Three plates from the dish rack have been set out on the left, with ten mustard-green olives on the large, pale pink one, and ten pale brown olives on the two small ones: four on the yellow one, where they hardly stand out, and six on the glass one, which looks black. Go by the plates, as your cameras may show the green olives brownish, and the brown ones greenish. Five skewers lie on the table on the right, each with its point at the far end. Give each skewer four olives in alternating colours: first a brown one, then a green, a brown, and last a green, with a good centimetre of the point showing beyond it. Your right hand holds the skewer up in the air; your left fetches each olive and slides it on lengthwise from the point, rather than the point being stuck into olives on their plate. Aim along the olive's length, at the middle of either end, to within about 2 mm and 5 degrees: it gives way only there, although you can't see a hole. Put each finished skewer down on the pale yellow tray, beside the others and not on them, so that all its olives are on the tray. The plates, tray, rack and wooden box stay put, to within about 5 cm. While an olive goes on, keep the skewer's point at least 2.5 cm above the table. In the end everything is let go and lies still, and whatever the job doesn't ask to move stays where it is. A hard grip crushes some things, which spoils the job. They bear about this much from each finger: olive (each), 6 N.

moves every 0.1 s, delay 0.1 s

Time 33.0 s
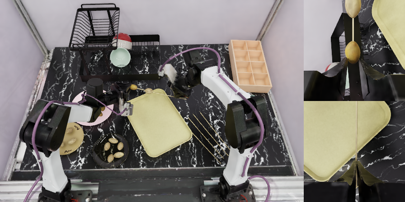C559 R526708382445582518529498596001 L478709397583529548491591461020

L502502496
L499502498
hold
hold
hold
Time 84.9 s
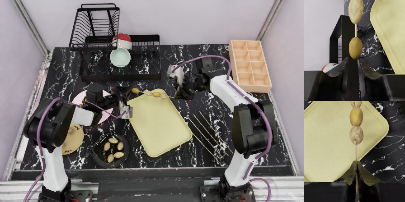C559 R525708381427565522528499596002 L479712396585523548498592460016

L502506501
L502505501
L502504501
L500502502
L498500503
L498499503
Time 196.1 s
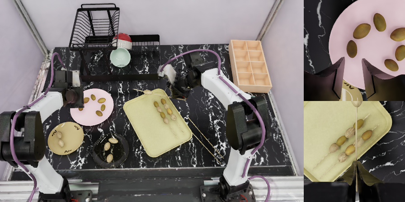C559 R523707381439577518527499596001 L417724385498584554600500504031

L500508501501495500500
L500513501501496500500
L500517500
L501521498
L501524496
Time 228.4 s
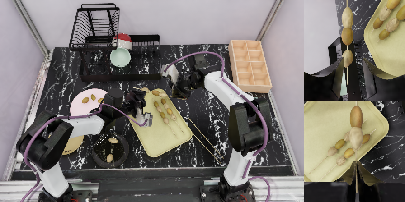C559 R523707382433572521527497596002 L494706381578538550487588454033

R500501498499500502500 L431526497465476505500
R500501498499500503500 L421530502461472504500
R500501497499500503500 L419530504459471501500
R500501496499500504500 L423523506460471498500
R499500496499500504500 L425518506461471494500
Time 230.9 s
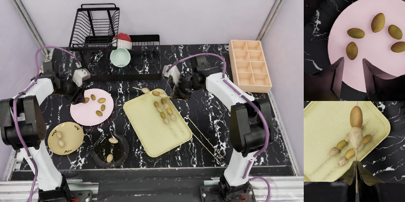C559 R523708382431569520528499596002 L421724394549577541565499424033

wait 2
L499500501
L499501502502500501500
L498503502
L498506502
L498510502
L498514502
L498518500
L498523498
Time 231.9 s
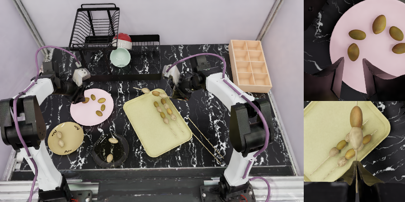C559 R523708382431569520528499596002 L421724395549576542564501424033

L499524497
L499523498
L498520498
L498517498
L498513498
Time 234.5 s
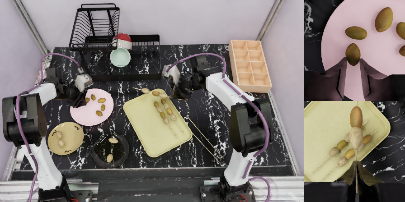C559 R523708382431569520528499596001 L421732394549577541564500423023

L500494496498500500495
L500490495497500500508
L499480500501502502500
L499470506505503504500
L506461515515510509500
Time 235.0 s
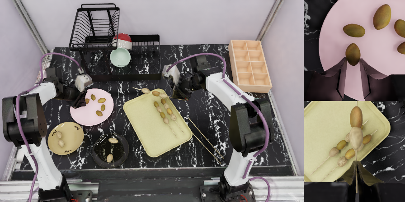C559 R523708382431569520528499596001 L420732393548578539564499423022

L515452522523515512500
L534447525533525516500
L552447526540532518500
L565452520545538518500
L570456517548540516500
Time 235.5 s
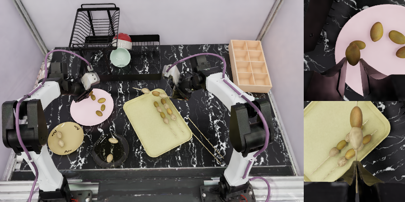C559 R523708382431569520528499596001 L429720398547574547542528414023

L569457516551540512500
L568453516554540508500
L567455513552538502500
L567455509549537498500
L560461505541532495500
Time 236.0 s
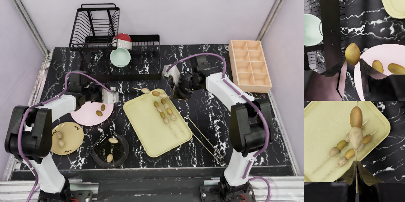C559 R523708382431569520528499596001 L452715399561557554497570429023

L554469502534528494500
L544481498524522495500
L536490493517517495500
L527492492511513496500
L522492492508510496500
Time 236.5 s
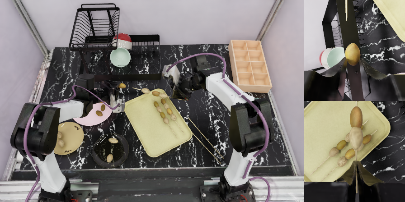C559 R523708382431569520528499596001 L467710400576540551484588455023

L516492494506508496500
L514493494504506496500
L512495493503506496500
L511496493502505497500
L511497492502505497500
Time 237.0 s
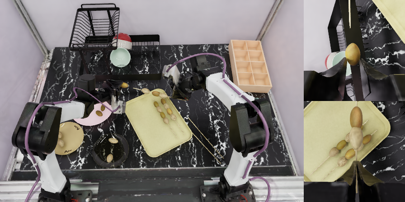C559 R523708382431569520528499596001 L468708400578537550484590460023

L511497493502505497500
L510497494502504497500
L507496496501503498500
L503498499
hold
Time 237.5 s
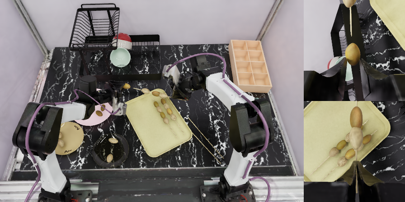C559 R523708382431569520528499596001 L471708398581534547484591462023

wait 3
L501500500
L504500498500500500500
L506500497500501500500
L507500497
L505500498
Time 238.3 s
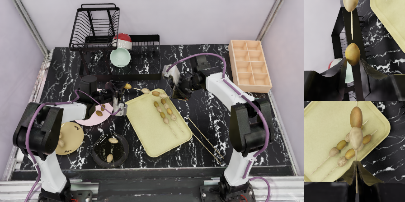C559 R523708382431569520528499596001 L473707397582533546484591463023

L502500499
hold
hold
hold
hold
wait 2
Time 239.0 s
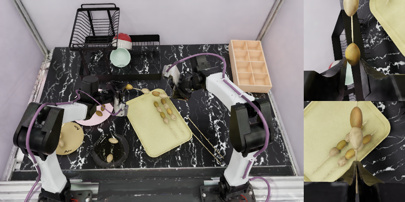C559 R523708382431569520528499596001 L474707397583533545484591463023

hold
hold
hold
hold
hold
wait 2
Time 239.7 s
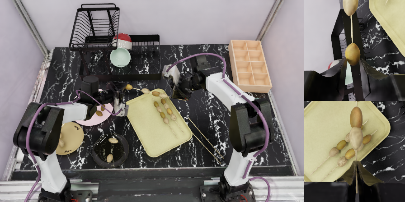C559 R523708382431569520528499596001 L474708397582534546484591462023

L503499499500501500500
L506499497
L508498497
L508496498501501499500
L507495500501499498500
L505494502501497497500
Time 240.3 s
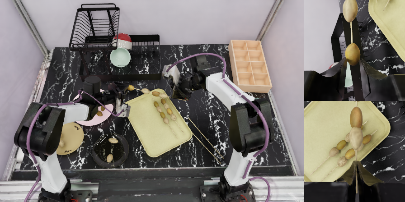C559 R523708382431569520528499596001 L476708396583534545483591463023

L508498499500496497500
L510501496499497498500
L508501496
L504499499
L501498500
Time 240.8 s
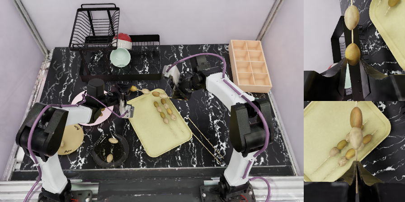C559 R523708381431570520528500596001 L479708394582533547486591461023

L501498500
hold
L501498500
L501498500
L501498500
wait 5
R499499501501500501500 L500498501
L500498501501499499500
L503498500
R499500500501500502500 L506499500
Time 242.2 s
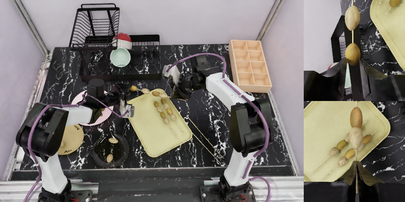C559 R523708382431569521528499596001 L479708395581532548487591461023

L515500496
L523500492
R499501498 L528501489
R497500498 L531501487499505499500
R495499498 L527500487499507498500
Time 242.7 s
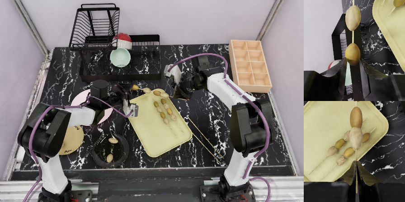C559 R525708382431569522529499596001 L481708395578533554488591461023

R494498499 L525500487499509498500
R494497500 L524500487499510497500
R494497500 L524500487499510497500
R494497500 L524499487499510497500
R494497500 L524500487499510498500
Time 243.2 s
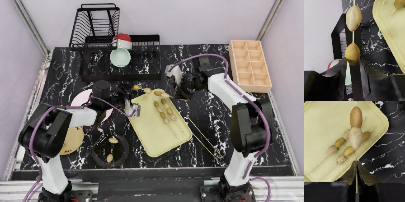C559 R525708382431569522530499596001 L482708395576533555488591461023

R495497500 L523500487499510498500
R495497500 L522499487499510498500
R496498500 L518499489499509498500
R498498501 L511498493499507498500
L505498498500505498500
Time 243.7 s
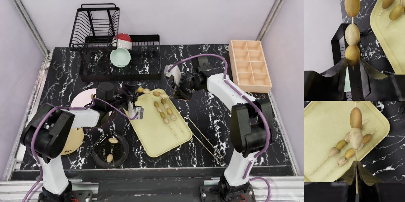C559 R524708382430568521528499596001 L486708393579533551487591461023

L503498499500504498500
L503498499500504498500
R501500501 L500497500
R502500501 L498497501
R502500501 L498497502
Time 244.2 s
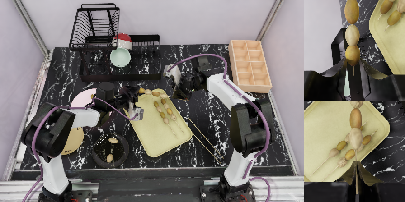C559 R523708382429568521528499596001 L488708392582532548487591461023

R502500501 L498498502
R502500501 L498498502
R502501501 L498499502
R502501501 L498499502
R502501501 L498499502
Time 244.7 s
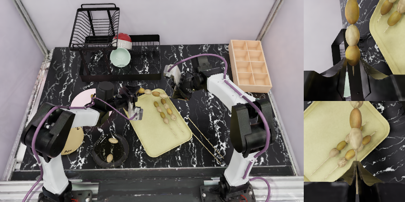C559 R523708382429568521528499596001 L488708392583532547487591461023

R502501501 L499499502
R502501501 L499499502
R502501501 L498499500500498501516
R502501501 L497498498500498501516
R502501501 L491500494498495502512
R503503498498501498500 L477502496496488504500
R503502501498505499500 L461507488490477507500
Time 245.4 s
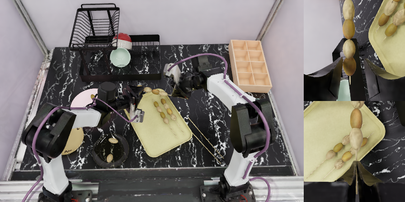C559 R523707384429566523528496596001 L492707388586530541486592462038

R503501506499509499500 L451515478483469509500
R502504504500518500500 L442527463474458511500
R501508498500525500500 L436537454467450513500
R499517480498533500500 L432542445461443512500
R497519473499539501500 L429543440459438512500
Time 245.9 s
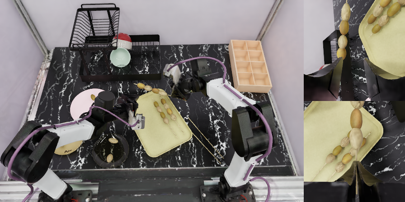C559 R522708382432566532540496592001 L487704374576540551494583444038

R496522466499543502500 L427543438458436509500
R496523466500546503500 L425544436457434507500
R495523469501544504500 L424544436458433503500
R493524470502542504500 L426539437460433500500
R494522478503535504500 L432529441466435496500
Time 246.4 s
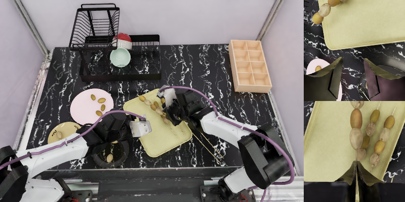C559 R515719361447568552570500571001 L478712349550567554531545416038

R495521484504529503500 L437522445470437493500
R503520497504524502500 L441521454476442492500
R508521504504520500500 L443525460480447493500
R512523508503517498500 L445531471485456498500
R514526506501513496500 L450532481489463502500
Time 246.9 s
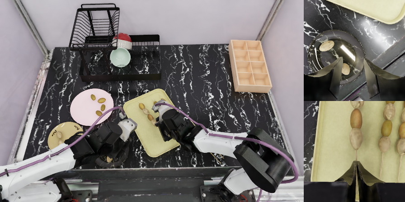C559 R509726352456565562583503555001 L469716328539579547576501435038

R514522504501510496500 L457527493494472506500
R513517504501508496500 L462523500497478509500
R512512505501508496500 L465518503500484510500
R511510505501507495500 L466516505502486511500
R511510504501507495500 L466516505503488512500
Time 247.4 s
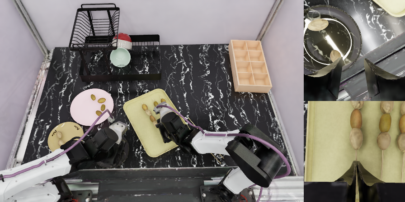C559 R510730352460566564586503551001 L465720323536582544586489450038

R511510504501506495500 L466514507503489513500
R511509504501506495500 L467513507504489512500
R511508504501505496500 L467513507504489512500
R509505503501504497500 L469511507504490512500
R507504502501503497500 L475506509504491511500
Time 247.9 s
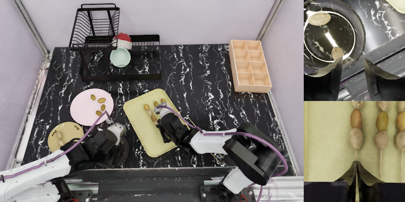C559 R511732353463566566587501548001 L462723322532584544588490453038

R505503500 L482502510505493508500
R504503499 L487500510505495506500
R503503498 L492499508505497505500
R502502498 L495499506504498503500
R501502498 L497500504502499502500
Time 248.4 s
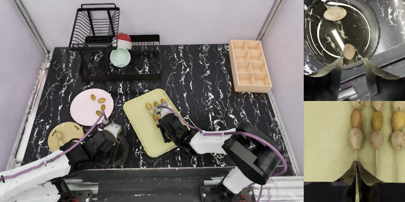C559 R513732354466565567589499546001 L457724324523585548591498459038

R501502498
R501502498
R501502498
R501502498
R501502498
R501502498
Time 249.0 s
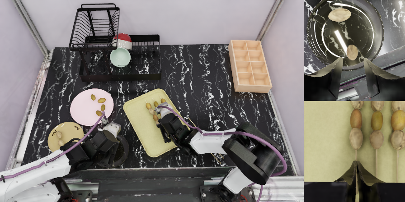C559 R513732354466565567589499546001 L456724325521584549592500460038

R501502498 L502499500
R501502498 L502499500
R501502498 L502499500
R501502498 L502499500
R501502498499500500517 L502499500
R501502498499500500517 L502499500
R501501499499500500514 L502499500
hold
R497497502 L502499500
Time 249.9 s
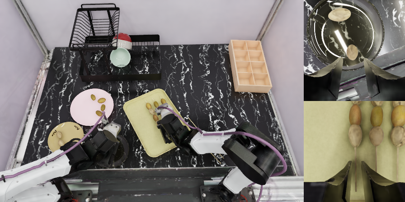C559 R514733353467567566589498546017 L456724325521585549592500460038

R497497502
R497497502
R498498501500500501500
R499500500
R502498497499500499500
R504497495498500498500
R506490492497500497500
R506481490497499498500
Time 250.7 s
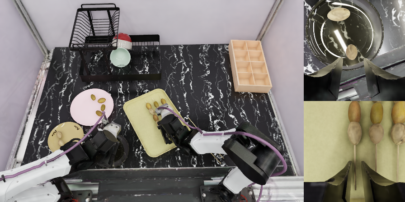C559 R515734352468569565589497546017 L457724325522585549592500460038

R506470488497498498500
R504465487497496499500
R513469482493493497500
R523477476489491494500
R543489470483489490500
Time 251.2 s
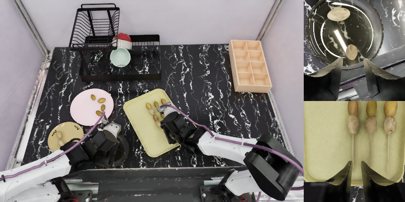C559 R518725347468572562588498548017 L457724325522585549592500460038

R559496469480489487500
R571501469478489485500
R574503467477488485500
R574504469478488485500
R573503471478489486500
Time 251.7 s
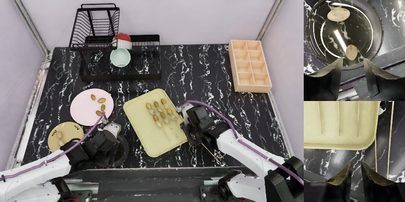C559 R543724339478588543586496550017 L457724325522585549592500460038

R565504475480491488500
R558505480482492490500
R541508483484493493500
R529510486486494496500
R514506491490493498500
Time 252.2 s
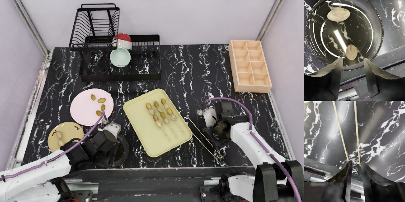C559 R567727332492597521586496550017 L457724325522585549591500460038

R506503495494494500500
R501500498497495500500
R500497499498496501500
R500497499498497501500
R500497499498497501500
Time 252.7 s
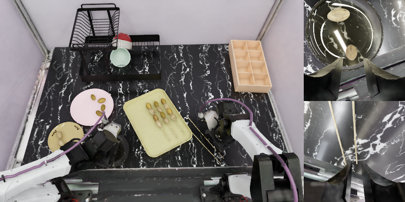C559 R569730330493599515585498553017 L457724325522584549591500460038

R499497500499497501500
R499496500499497501500
R499496500
R499497500
hold
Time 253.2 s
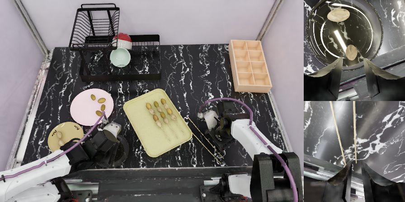C559 R570729330493599515583498555017 L457724325522584549591500460038

hold
hold
hold
hold
hold
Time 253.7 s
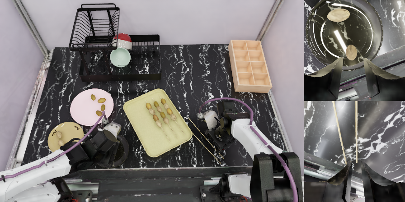C559 R569729330492599513583499556017 L457724325522584549591500460038

R499502504 L500501500501499500500
R498504507502501500500 L499501501501498500500
R496508511 L498504502501497499500
R494511515503501500500 L497506502501495499500
R493514516503500500500 L496510501501495500500
R492516515503501500500 L495515500500495501500
R493515512503501500500 L493520498500495501500
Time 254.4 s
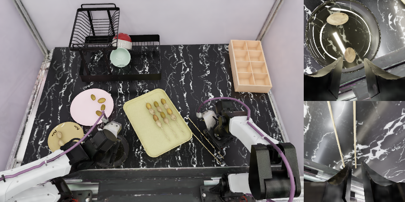C559 R569732332492599512583500556017 L458723326523583551592498461038

R494515508503501500500 L491524497499496502500
R496513504 L491524496499496502500
R497512500 L492523497499497502500
R497510497 L492520497499497502500
R497508496 L492517497500497502500
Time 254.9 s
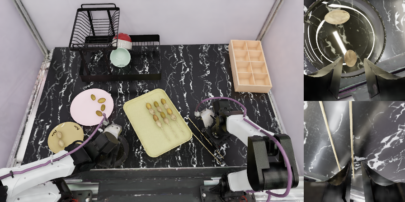C559 R568735335491599514583499556017 L457729326522584550592499462038

R497507496 L493512497500497502500
R498507495 L492510497500497502500
R498507494 L492509496499497502500
R498505495 L491509495499498502500
R499505495 L491509495499498502500
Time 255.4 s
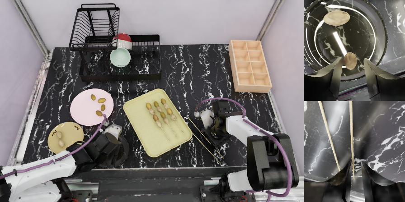C559 R568736336492599515583498556017 L458730326522583551593499463038

R499505495 L492508495499498502500
R499505495 L495504497
R499505495 L498501499
R499505495498500500483 L499500500500500500495
R498505495498500500483 L500500500500500500495
